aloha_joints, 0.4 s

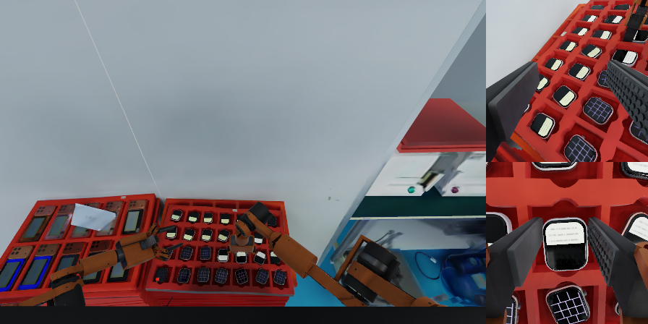R joints 138 -108 -142 -32 21 69 46, 436 9 -1, 19 2 -98, -2 -100 -2, 40. L joints -77 -48 139 -111 7 16 -6, 431 239 154, 57 -60 -56, -81 -50 -30, 60. Torso joints 390. Base. Camera 55 1 926, 69 0 -72, 0 -100 0
[-1.346, -0.832, 2.418, -1.931, 0.125, 0.274, -0.100, 0.82, 2.414, -1.882, -2.479, -0.559, 0.372, 1.209, 0.795, 0.56, 0.390, 0.000, 0.000, 0.000]

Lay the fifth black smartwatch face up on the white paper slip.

[-1.351, -0.868, 2.432, -1.931, 0.141, 0.302, -0.093, 0.84, 2.411, -1.865, -2.473, -0.629, 0.369, 1.257, 0.804, 0.40, 0.390, 0.000, 0.000, 0.000]
